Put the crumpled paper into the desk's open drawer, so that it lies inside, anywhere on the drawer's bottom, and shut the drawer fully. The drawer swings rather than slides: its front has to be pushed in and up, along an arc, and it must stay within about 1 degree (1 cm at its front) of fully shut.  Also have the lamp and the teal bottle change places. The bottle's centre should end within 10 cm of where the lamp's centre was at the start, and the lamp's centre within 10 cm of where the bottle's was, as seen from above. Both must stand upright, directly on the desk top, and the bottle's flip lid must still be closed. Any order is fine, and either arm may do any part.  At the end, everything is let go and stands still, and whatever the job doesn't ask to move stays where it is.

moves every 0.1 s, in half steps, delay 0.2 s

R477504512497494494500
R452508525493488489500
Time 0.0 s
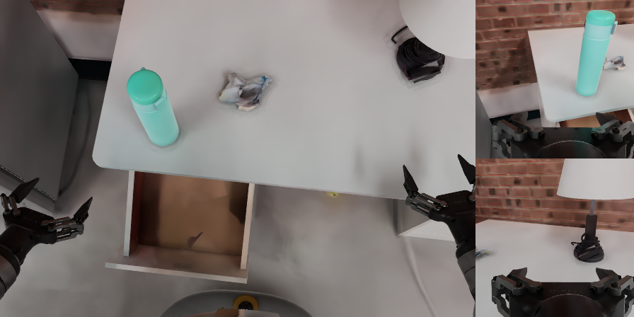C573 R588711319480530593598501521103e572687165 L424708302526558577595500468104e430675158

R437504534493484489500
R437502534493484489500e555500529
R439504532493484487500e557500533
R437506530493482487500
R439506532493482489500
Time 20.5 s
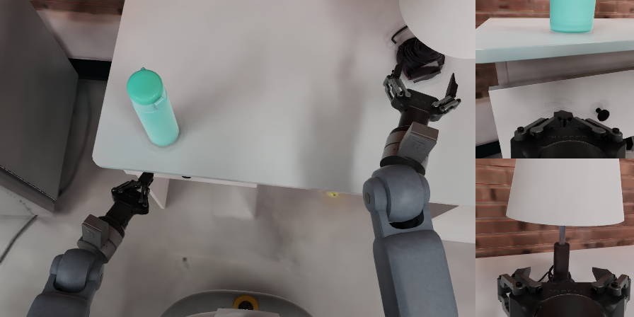C573 R592707365536520591593499464094e579702208 L452769330540535584590500457000e415693191

R504496502 L501494508
L501494508
L501494508
L501494508
L501494508
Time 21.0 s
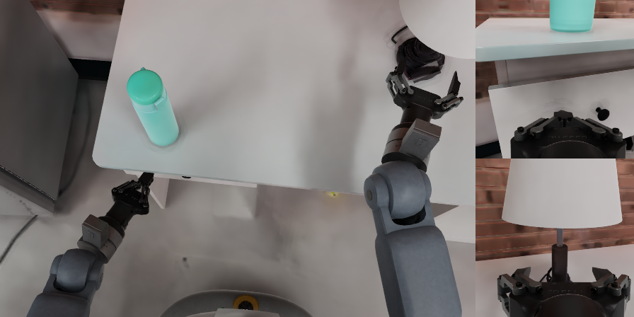C573 R593706366537520591593500462094e581701209 L452770330540535584590500457000e415693190

L501494508
L501492508
L501492508
L501492508
L501492508
L501494508
L501494508
L501492508
L488486483
L478480458
L476476442498498502540
L486472441494498505540
L495448450496498504540
L495436452496498504540
L504414453497498506540
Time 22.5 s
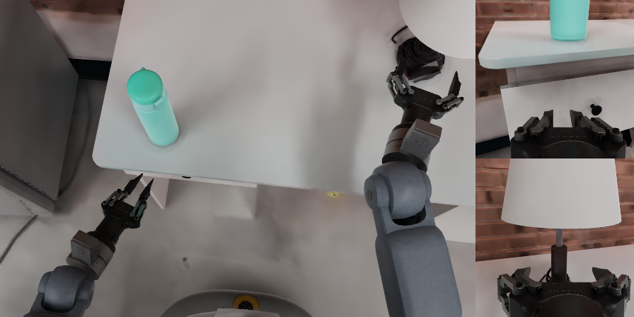C573 R593706366537520591593500462094e581701209 L448763321538537585591501459033e412686181

L508394457495498507540
L520380478500502504534
L522376496506506499521e497462464
L519380514510508497510e496480482
L517384527512508495500
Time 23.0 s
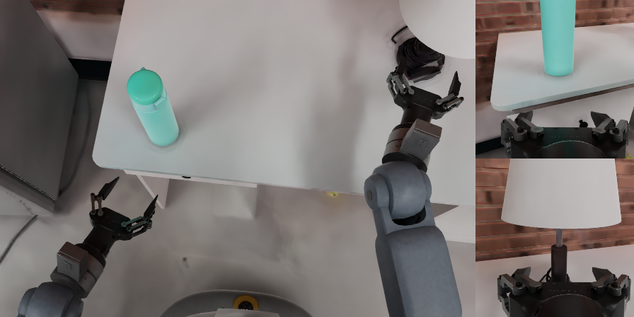C573 R593706366537520591593500462094e581701209 L449741312536541584591504459094e408674167

L511386527509506493500
L506386524509504493500
L502388518509502493500
L497392514507500491500
L497418510505500493500e507500493
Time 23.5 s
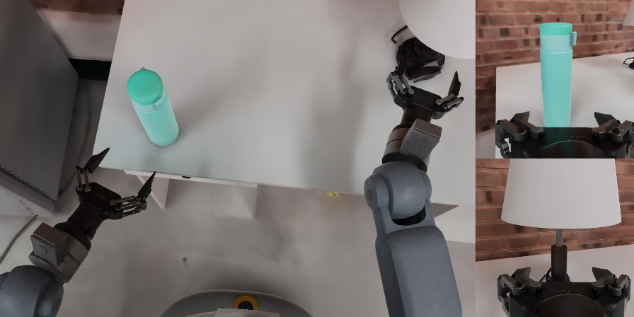C573 R593706366537520591593500462094e581701209 L451709319542530586590502456099e406671166

L501438506e510504495
L500468502
L502486500
hold
hold
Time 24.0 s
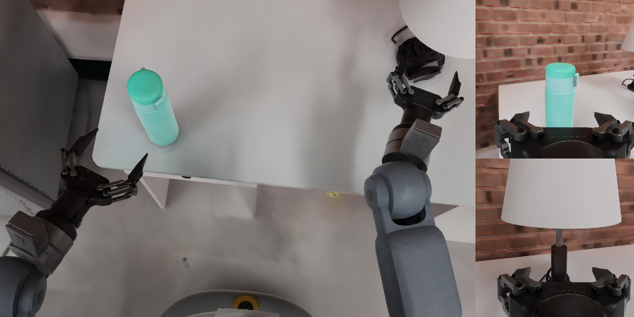C573 R593706366537520591593500462094e581701210 L451696321542527587590501456099e406671166

R506502520 L508506517
R514506537 L515512535
R519508550502500500476 L521514548
R519514554500500500476 L523518552
R520516556500500500482 L525518554
R519512552500500500495 L523518550
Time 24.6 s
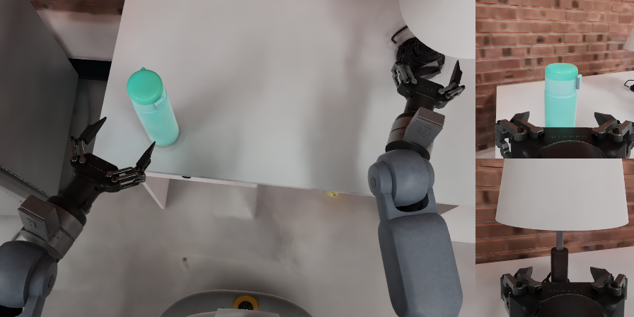C573 R596708373537519591593500462082e581701215 L454698328542527587590500456099e406677173

R514510537e514492537 L515514535e511530535
R509508531e513492531 L513514527e513524527
R511506529 L512514525
R510506525 L510512523
R508504521 L508510519
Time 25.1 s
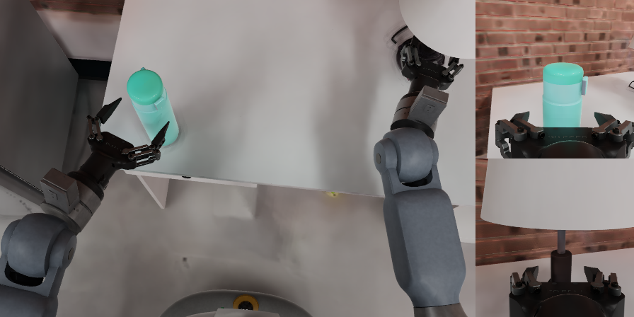C573 R600710383537519591593500462071e583700225 L459701338543527587590500456099e407686184

R504502516 L507508513
R503502514 L505508510
R501502512 L505508510
R501502514 L505508510
R501500514e510494515 L505508510
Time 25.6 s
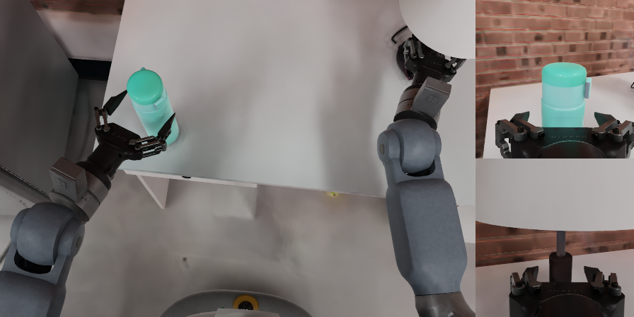C573 R602711387537519591593500462071e583699229 L461702342543527587590500456099e408689189

R501502512e511494513 L505508510
R503500510 L503506508
R501500506500500500460 L500506502500498500460
R500498504500500500460 L500506500500498500460
R500498502500500500460 L502506498500500500460
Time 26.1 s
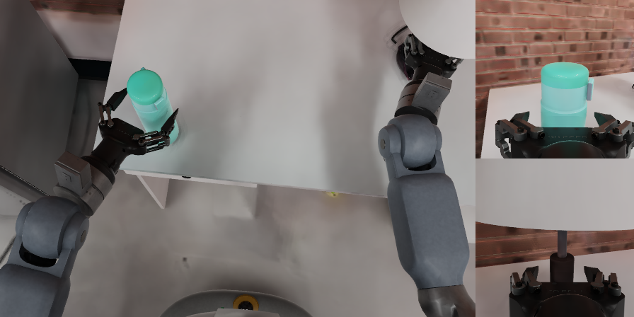C573 R603712390537519591593500462066e585698231 L462702345542526587590500456095e408690191

R498498502500500500460 L500506498500500500460
R498500502500500500467 L500506498498500500460
R498498502500500500466 L500506498498500500460
R498498502500500500466 L500504498498500500460
L500504498
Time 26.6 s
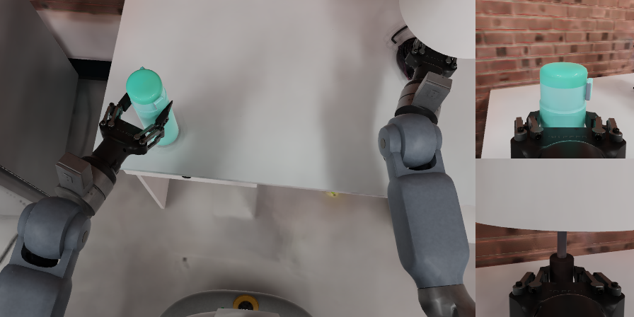C573 R603712390537519591593500462035e585698231 L462702345542526587590501456064e409690191

L500504498
L500504498
L500504498
L500504498
L500504498
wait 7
R500478500 L500480500
R500454500 L500458500
R504442500 L500444502
R510432503506502499490 L501432506508500499490
R512448503506502499490 L503446508508500499490
R508464503506502499490 L503462510508500499490
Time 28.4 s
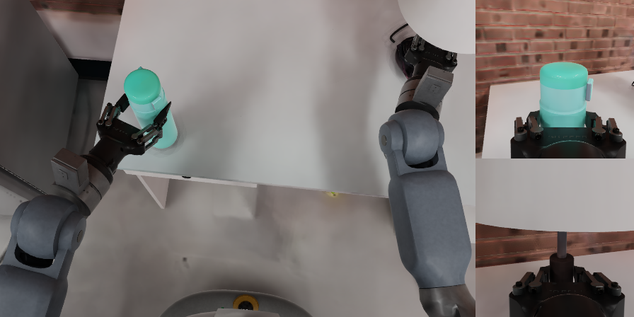C573 R601708389536522590593499463035e585698232 L462700343542530586590499456064e408690191

R510478501 L501472508508500499490
R510480503 L501474508508500499490
R508480503 L501476508506500499490
R508480503 L501478508506500499490
R506482501 L501480506
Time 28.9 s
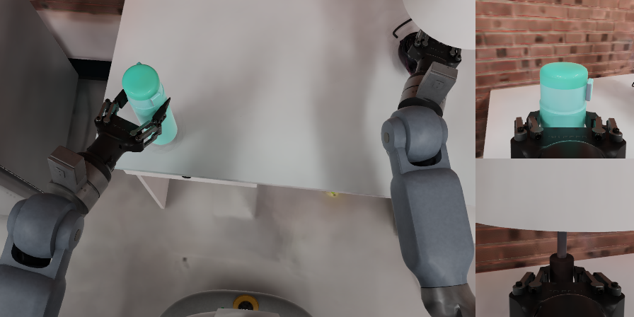C573 R602705390537521591593500462035e585698232 L462697344542529586590499456064e408690192

R504488502 L500486502
R504492502 L500492502
R504496500 L500496502
hold
hold
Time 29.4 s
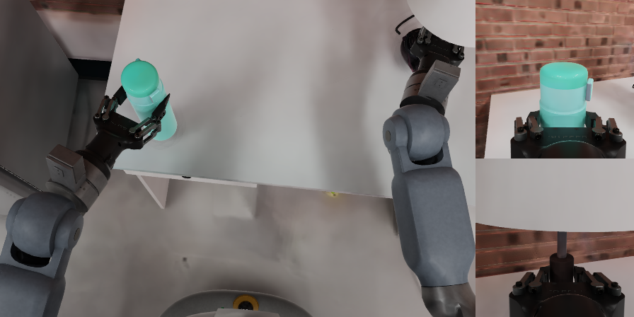C573 R602703390537520591592500462035e586698232 L462694344542527587590500456064e408691193

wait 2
R497498486 L527500507
R493496473 L554500517
R493496469 L570498519
R491498471 L568498519
R493498473 L568500518e516520543
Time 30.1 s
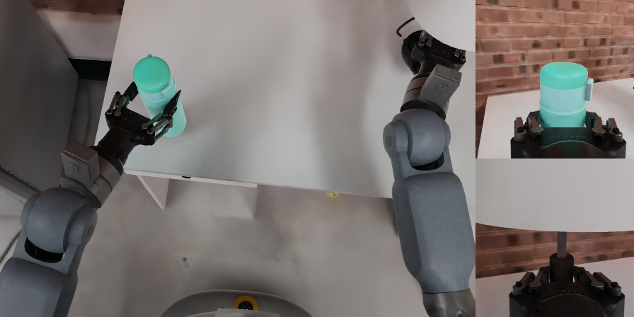C573 R602701387537519591592500462035e586698230 L469694347542527587590500457064e410693197

R493500473 L568500518e514518545
R493500469 L568502519
R491498465 L568500519
R491498465 L568500519
R491496465 L568500519
